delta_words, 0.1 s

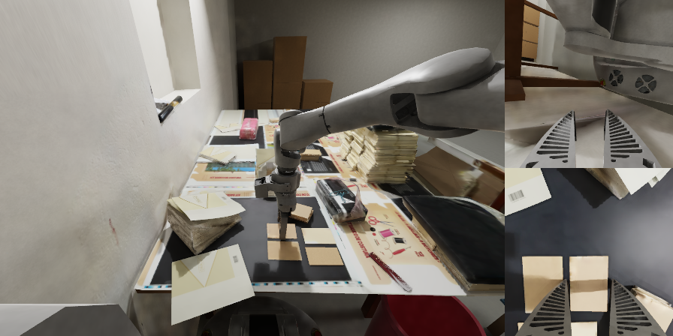R 97 557 517, 0 100 0, 4 0 100, 72. L -219 740 92, -8 65 76, 20 76 -62, 53. Base. Camera 576, -1 51 86, 100 1 0

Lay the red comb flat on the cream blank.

R right 12 up 6 near 10 cw 1 close 1 L right 0 open 1
